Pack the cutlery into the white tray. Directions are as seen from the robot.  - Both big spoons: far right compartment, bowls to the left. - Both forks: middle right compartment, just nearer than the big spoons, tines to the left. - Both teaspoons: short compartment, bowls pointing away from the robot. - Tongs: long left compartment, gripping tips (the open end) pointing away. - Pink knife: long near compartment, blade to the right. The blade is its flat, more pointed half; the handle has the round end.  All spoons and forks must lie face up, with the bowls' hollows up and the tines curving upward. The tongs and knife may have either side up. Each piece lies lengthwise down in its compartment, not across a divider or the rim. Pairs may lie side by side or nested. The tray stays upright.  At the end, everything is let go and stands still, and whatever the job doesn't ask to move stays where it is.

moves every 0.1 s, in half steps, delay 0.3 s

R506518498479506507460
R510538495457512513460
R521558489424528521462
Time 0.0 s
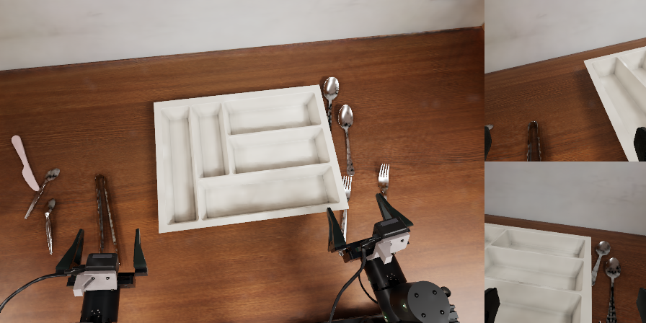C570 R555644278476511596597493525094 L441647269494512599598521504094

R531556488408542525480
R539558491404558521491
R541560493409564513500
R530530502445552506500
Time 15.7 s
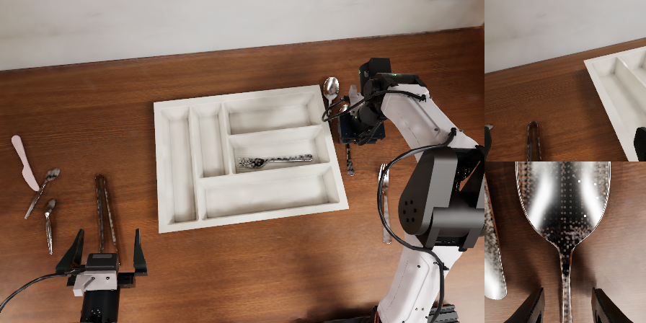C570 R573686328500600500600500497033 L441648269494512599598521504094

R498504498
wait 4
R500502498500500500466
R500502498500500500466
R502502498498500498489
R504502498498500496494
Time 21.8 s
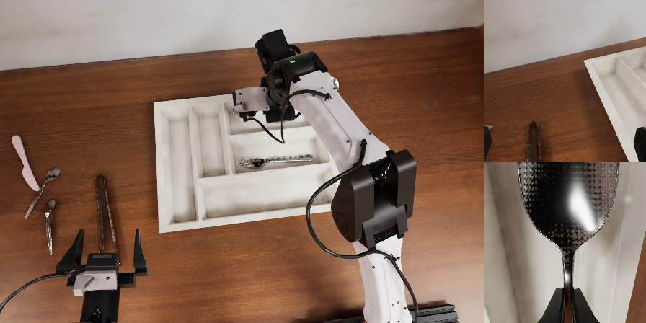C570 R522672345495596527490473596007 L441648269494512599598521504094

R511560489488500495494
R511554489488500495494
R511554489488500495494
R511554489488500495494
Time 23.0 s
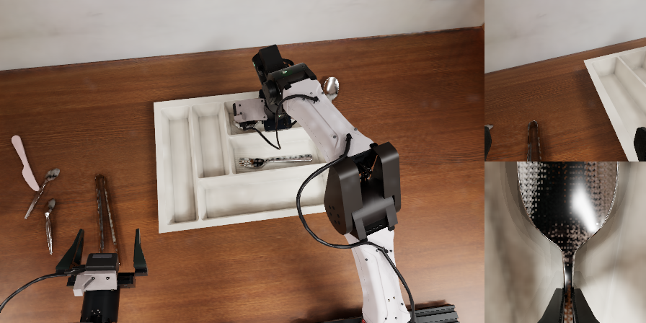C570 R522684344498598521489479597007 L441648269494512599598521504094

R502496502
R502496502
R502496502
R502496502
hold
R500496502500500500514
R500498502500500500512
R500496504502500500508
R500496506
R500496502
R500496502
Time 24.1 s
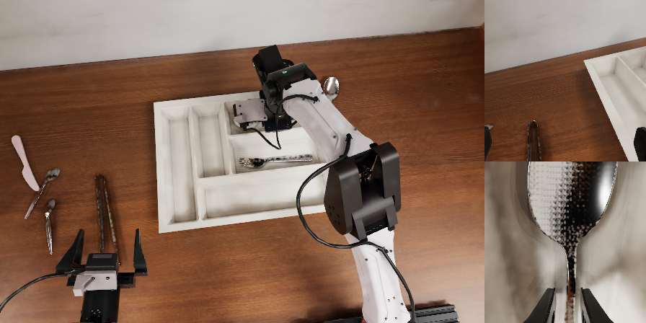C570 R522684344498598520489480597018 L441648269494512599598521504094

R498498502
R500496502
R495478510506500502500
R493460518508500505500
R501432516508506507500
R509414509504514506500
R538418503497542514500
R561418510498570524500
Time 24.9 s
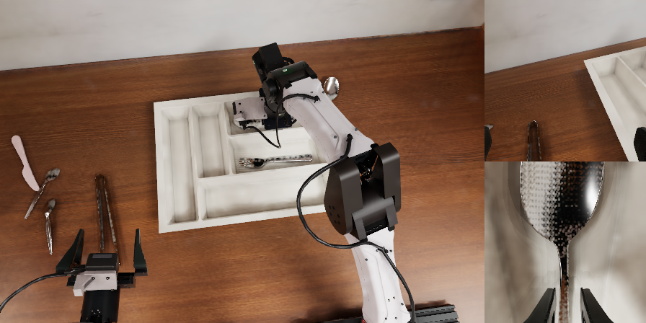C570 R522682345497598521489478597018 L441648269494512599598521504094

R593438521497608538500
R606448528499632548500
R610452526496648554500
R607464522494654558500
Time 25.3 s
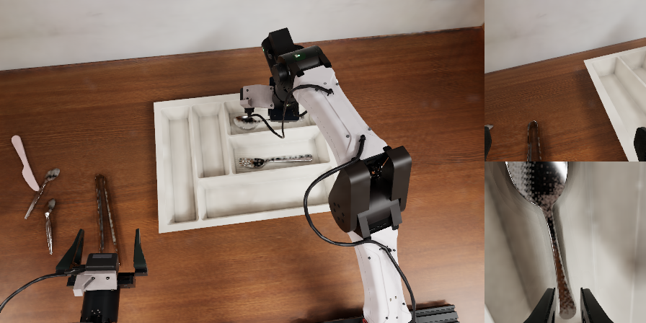C570 R529674345498598518509482598018 L441648269494512599598521504094

R601472517492654562500
R597474517489654563500
R583470514490636559500
R567466515492620554500
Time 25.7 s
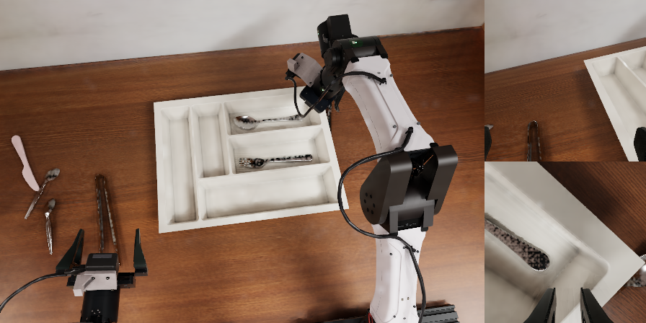C570 R550671350492597521575492566018 L441648269494512599598521504094

R535468511495584540500
R512470507498556530500
R497470508503530520500
R491472507505516514500
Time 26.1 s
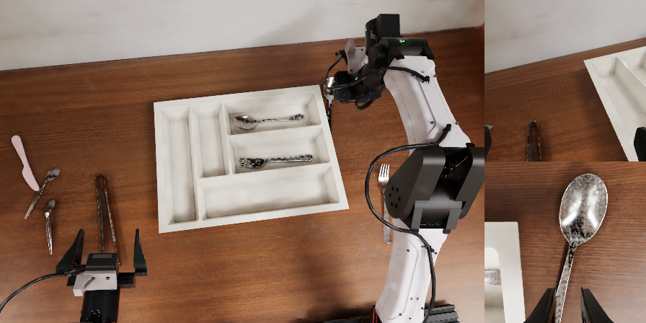C570 R566672353485596524599515504018 L441648269494512599598521504094

R493472508505510510500
R496472506506506506500
R498472506508504507500
R498472506508504505500
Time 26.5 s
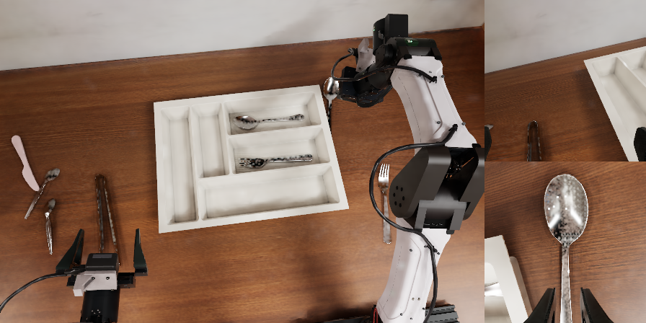C570 R567671353482595524597522488018 L441648269494512599598521504094

R498474504506504504500
R500478500
R502486498
R502494498
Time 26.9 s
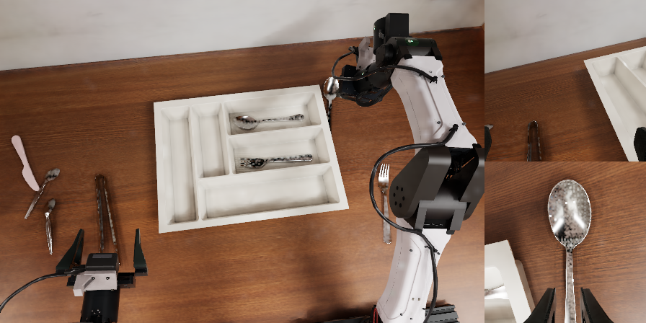C570 R566670353481595526596523486018 L441648269494512599598521504094

hold
R500504496
R500506496
R500504496
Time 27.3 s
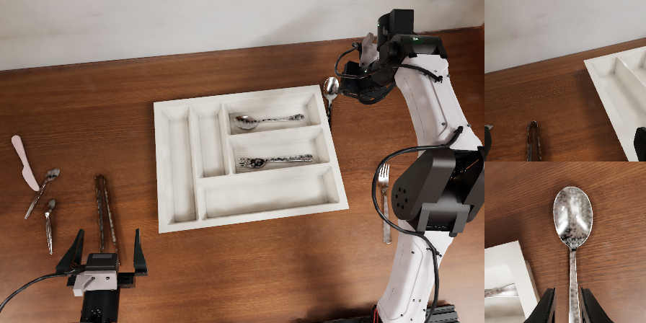C570 R567667354480594528596525485018 L441648269494512599598521504094

R500504498
hold
hold
hold
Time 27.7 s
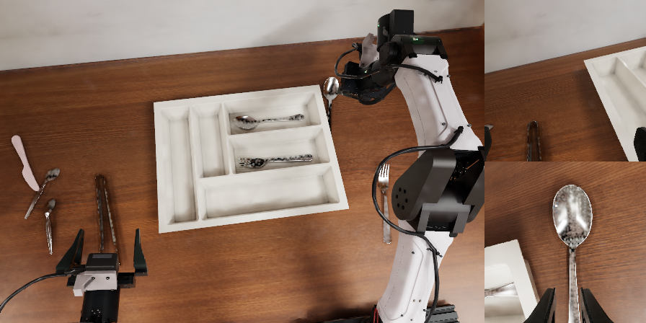C570 R567668354480594528596525485018 L441648269494512599598521504094

hold
R500508502500496500500
R500516502498494500500
R496546504494494500500
R490574505490492499500
R486598505488494499500
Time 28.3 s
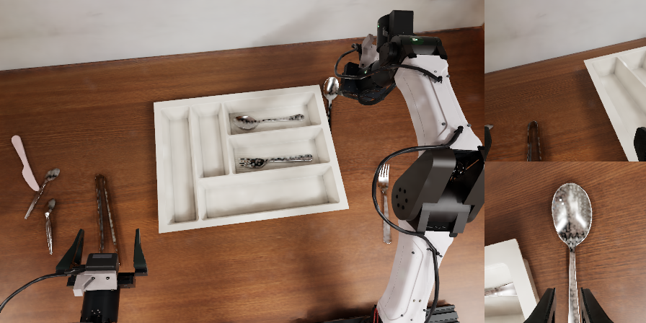C570 R567668353480594527596525485018 L441648269494512599598521504094

R480618505484494499500
R480610499484494501500
R482592497486496499500
R482570501490496499500
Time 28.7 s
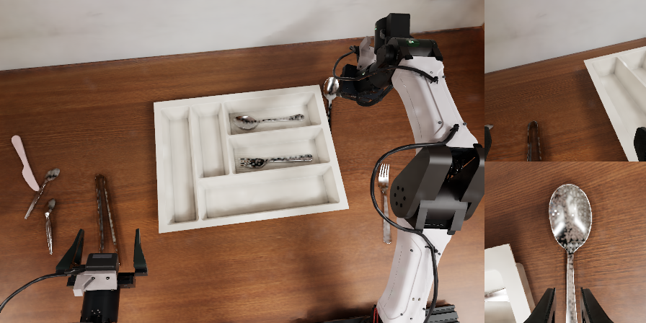C570 R567672354480594526596525486018 L441648269494512599598521504094

R482560499492496499500
R482556499492496499500
R482554497492496499500
R480554495490496499500
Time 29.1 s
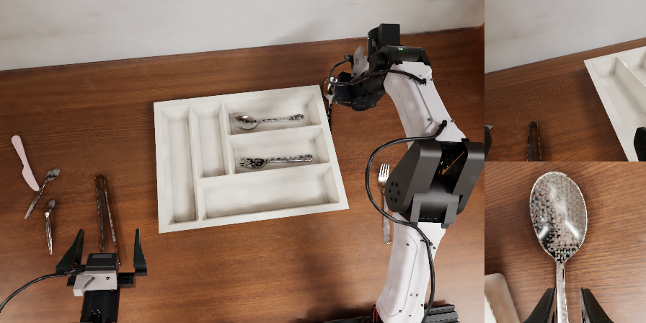C570 R567680354479595523596524485018 L441648269494512599598521504094

R480554495490496499500
R482554495490496499500
R482552495490496499500
R486542497492496499500
R492520501
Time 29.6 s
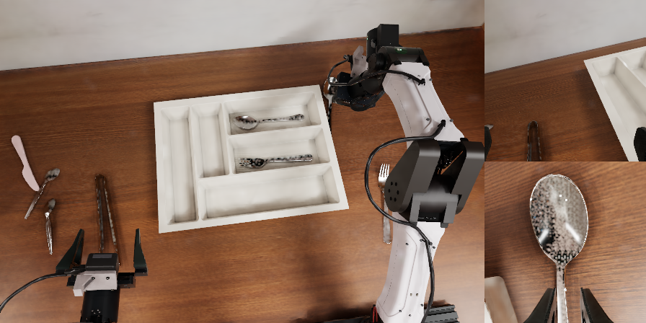C570 R566681355479595523596524486018 L441648269494512599598521504094

R498506502
R500506498
R500506496
R500506496
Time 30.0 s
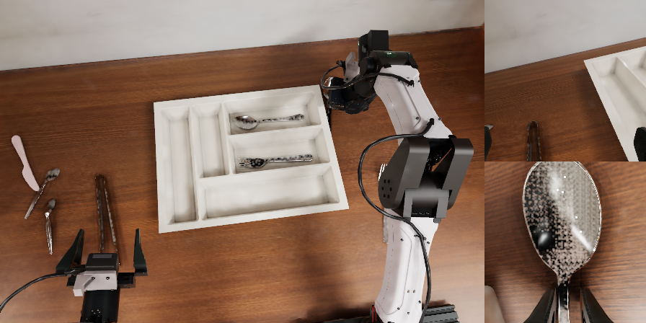C570 R564686355479596520596524486018 L441648269494512599598521504094

R500506496
R500506496
R500506498
R500506498
R500504498
R500504496
R500504498500500500495
R500506496498500500495
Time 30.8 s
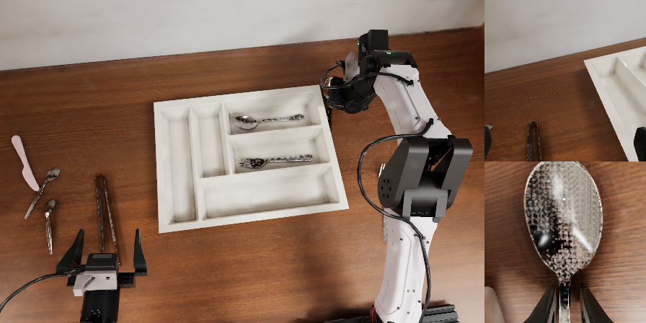C570 R564686355479596520596524486018 L441648269494512599598521504094

R500506496498500500484
R500506496500500500486
R500506498500500500492
R500506496498502500492
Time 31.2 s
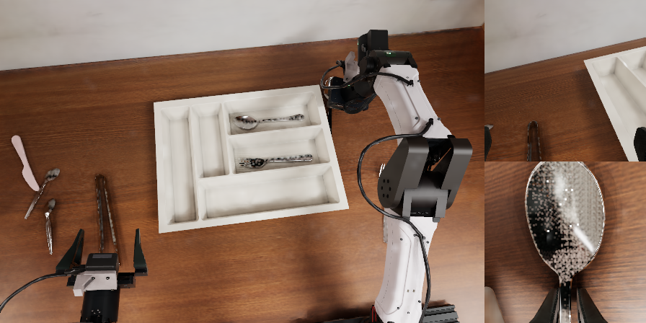C570 R564686355479596520596524487011 L441648269494512599598521504094

R502502496498502500492
R506500496
R518488499
R528476500
R534440498502498500492
R534404502508496499492
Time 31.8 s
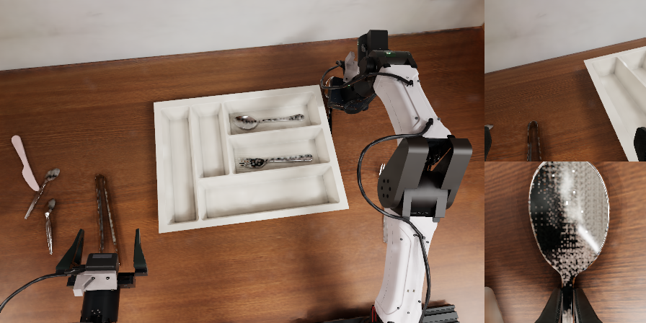C570 R564686355479596520596524487009 L441648269494512599598521504094

R516356505523474494492
R495318512539454489492
R447328508550416480492
R409340511560386474492
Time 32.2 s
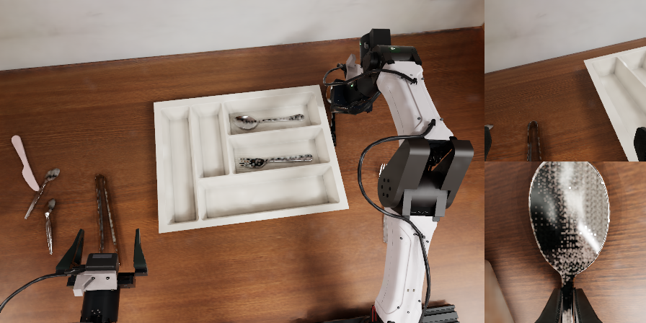C570 R565683350479597512597522489009 L441648269494512599598521504094

R368378500558362468492
R353424487553350464492
R359450482549348461492
R371452483549348459492
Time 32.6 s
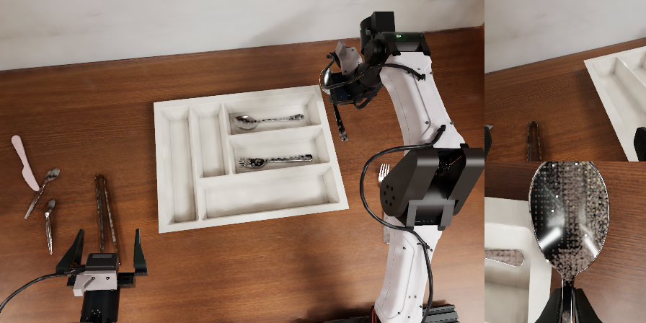C570 R557668350480596519594513531009 L441648269494512599598521504094

R388454490547362465492
R398462497542372471492
R430474499532406478492
R460486505523434484492
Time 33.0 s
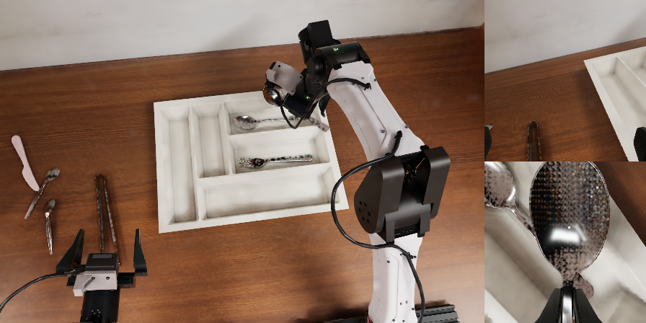C570 R531671345480596519544491589009 L441648269494512599598521504094

R487484515517464491492
R501484516510482497492
R503476518510492501492
R501468520512496503492
